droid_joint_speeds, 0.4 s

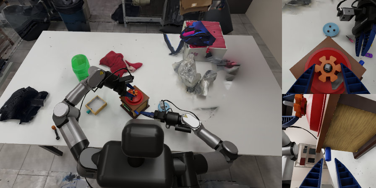R joints -25 -69 33 -120 34 -30 80, 340 -16 102, 24 96 -13, 19 -18 -96, 23. L joints -89 63 -54 -77 -54 -76 -43, 449 52 187, 3 -71 -70, -100 -8 4, 50. Camera -130 -32 1051, 55 3 -83, 5 -100 0

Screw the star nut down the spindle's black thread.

[0.00, 0.00, 0.00, 0.00, 0.00, 0.00, 0.00, 0.77, -0.24, -0.38, -0.16, 0.83, 0.17, -0.53, 0.72, 0.91]
